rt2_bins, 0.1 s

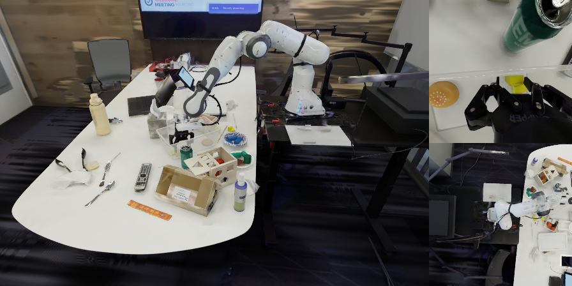R 663 241 32, 1 26 -97, 85 51 15, 69. Camera 416 1377 838, 5 -83 -55, -100 -5 0

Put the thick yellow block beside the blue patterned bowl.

0 128 128 128 128 129 128 55
